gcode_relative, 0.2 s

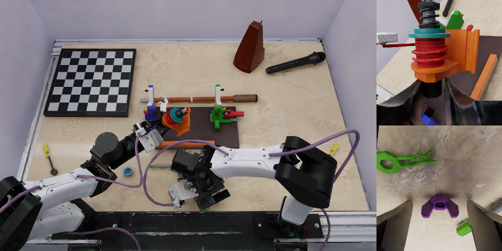R 124 -89 15, 0 0 -100, 89 46 0, 72. L 265 65 173, 61 -79 1, -70 -54 -46, 25. Camera -165 -13 957, 48 1 -88, 0 -100 -1

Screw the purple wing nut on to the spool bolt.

T1 G91 G1 X0.0 Y0.0 Z0.0 A0.0 B0.0 C0.0 S32.1
T2 G91 G1 X0.0 Y0.0 Z0.0 A0.0 B0.0 C0.0 S13.0
